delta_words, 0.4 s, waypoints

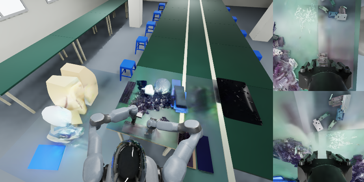R 175 1250 574, 18 86 48, -94 0 35, 27. L -48 1257 563, 0 100 1, -28 1 -96, 37. Camera 1284, -1 77 64, 100 2 0

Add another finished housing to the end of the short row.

R tipaway 0 close 1 L right 31 down 8 near 9 tipnear 1 ccw 1 tipright 1 close 7
